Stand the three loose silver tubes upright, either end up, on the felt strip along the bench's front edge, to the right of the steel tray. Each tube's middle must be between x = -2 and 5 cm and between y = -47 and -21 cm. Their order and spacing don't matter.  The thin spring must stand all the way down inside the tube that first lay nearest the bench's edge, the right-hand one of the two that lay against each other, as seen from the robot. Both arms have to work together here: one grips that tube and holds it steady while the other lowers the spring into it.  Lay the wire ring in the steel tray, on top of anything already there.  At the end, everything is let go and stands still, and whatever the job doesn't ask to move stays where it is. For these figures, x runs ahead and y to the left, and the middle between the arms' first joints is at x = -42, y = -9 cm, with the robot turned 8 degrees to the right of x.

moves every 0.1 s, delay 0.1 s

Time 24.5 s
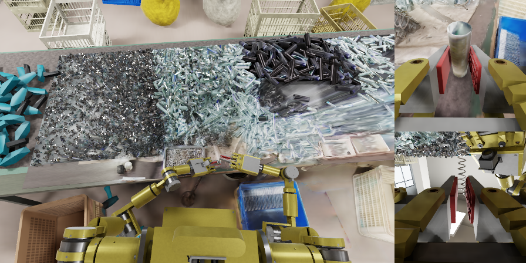C562 R535775357404500527473499404009e610774258 L536804357579553531536500407020e411771279

R500506500
R500509500
R500511500e507500501
R500512500e508500501
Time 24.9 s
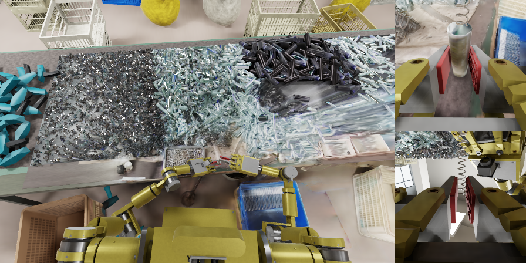C562 R535778357404500527473499404009e610774258 L536804357579553531536500407020e411771279

R500515500
R500517500
R500518500
R501518500
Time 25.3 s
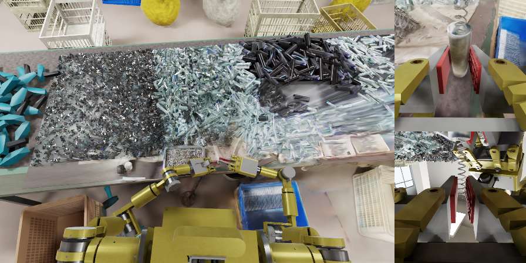C562 R535785357404500527473500404009e612774258 L536804357579553531536500407020e411771279

R501516500
R500514501
R500510501
R500506500
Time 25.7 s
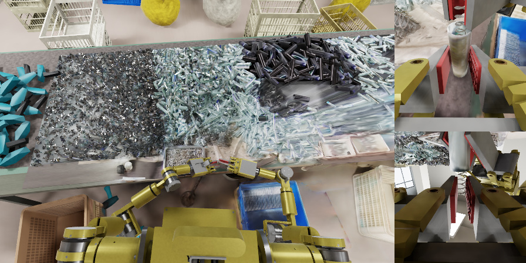C562 R535791357404500527473499404009e612774260 L536804357579553531536500407020e411771279

R500502500
hold
hold
hold
R500500500500500500523
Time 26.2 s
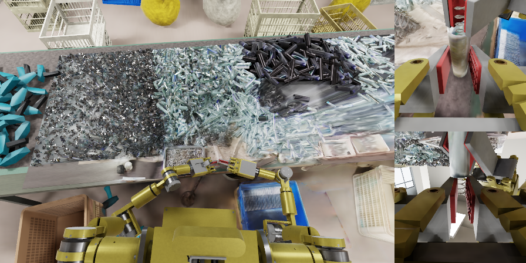C562 R535792357404500527473499404009e612774260 L536804357579553531536500407020e411771279

R500500500500500500523
R502497505500500500518
R504494509500500500505
R507490515504502499500 L500500500500501500524
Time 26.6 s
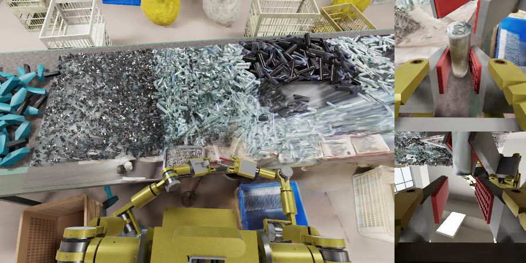C562 R536791358404500527473499404031e612774261 L536804357579553531536500407020e411771279

R510487520507503498500 L500500500500500500524
R513491516518510493500 L496496499500500500519
R515494511529516488500 L493493497
R515496506531518484500 L487487495
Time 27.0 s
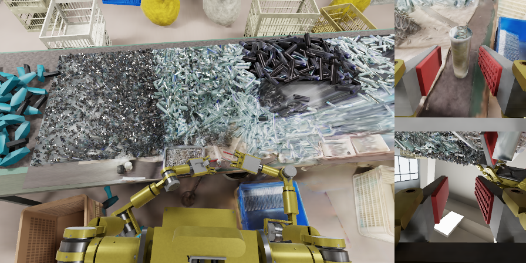C562 R541787365408501538463523410031e611774258 L535803357579553530536500407043e410771279

R515499504531520480500 L481483492
R516500502529520476500e483504442 L477482495500500501500
R516500502526520475500e487499445 L475485498499500503500
R515501499523519472500 L472486502498500504500
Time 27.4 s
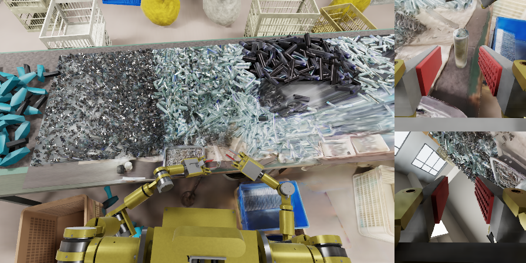C562 R549786369426507566458573445031e600776236 L527797354578555530535500406043e404771280

R515503498520520470500 L470487506498500505500
R518500500518521468500 L468489509498500507500
R519503499514521467500e466482458 L468489511498500507500
R519502499510520466500e486486463 L471490511498500506500
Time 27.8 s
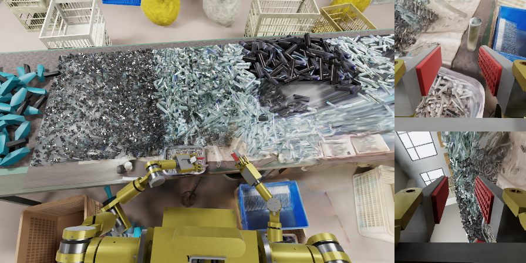C562 R558787370457515589492598480031e583771217 L514792357573563527535500406043e397767286

R515504495506518463500 L473491509498500506500
R523503497503519455500e495493484 L481493506498500504500
R517493496502519445500e503500495 L489495505499500502500
R518485495497516433500e501505509 L495498503
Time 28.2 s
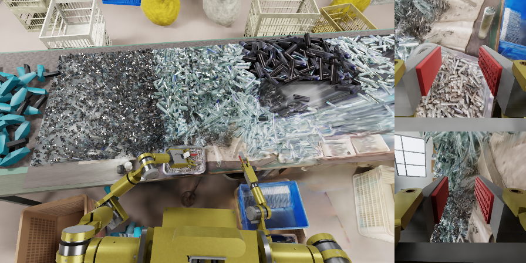C562 R569795369482528594521595476031e580768210 L504789360568569526535500406043e393763293

R522478495492515425500
R534472494484513424500e498517552
R548468493477511429500e498520579
R548473490470507448500e498515596
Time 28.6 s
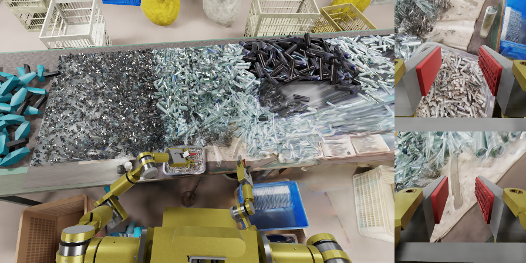C562 R574802365514551585570555455031e580771219 L503788361568569526535500406043e393762294

R544492485462504464500e499505606
R529502493472502481500e505500579
R513505504488500494500e511499542
R506507505496499499500
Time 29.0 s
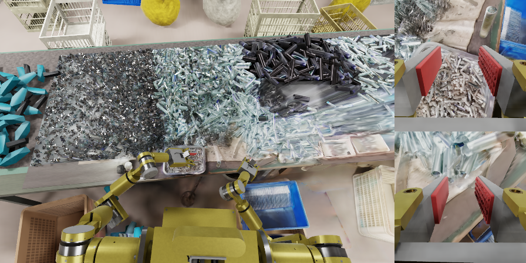C562 R587801361541570559581502441031e582774250 L503788361568569525535500406043e393762294

R503505503
R501502501e513502508
Re511502508
hold
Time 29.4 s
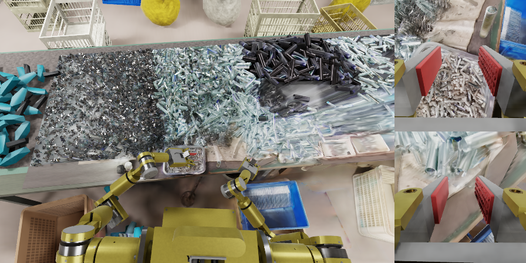C562 R589803362541571557581500441031e586774254 L503788361568569525535500406043e393762294

hold
hold
R503500503500504500500
R507501506500508500500
R513500514501515500500e498490535
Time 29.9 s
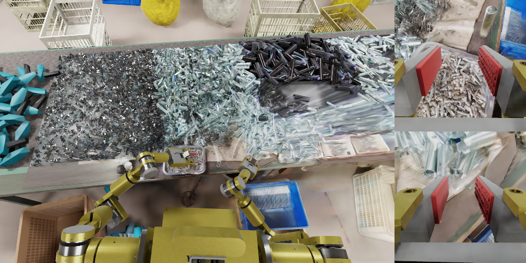C562 R590803363543571555579500438031e586773257 L503788361568569525535500406043e393762294

R518500520500522500500e496482551
R518499523500521499500
R516501521501519500500
R511505512500511500500e506487529
